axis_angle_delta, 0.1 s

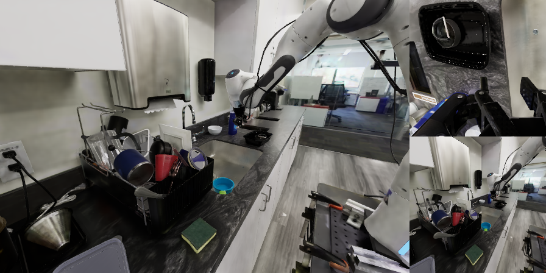R 615 -354 172, 1 -56 -83, 16 82 -55, 44. Camera 247 570 441, 54 -77 -34, -82 -58 0

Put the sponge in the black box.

position: -1.6 12.2 1.5; rotation: 0.89 -0.45 0.00 10.7; gripper: 4.4
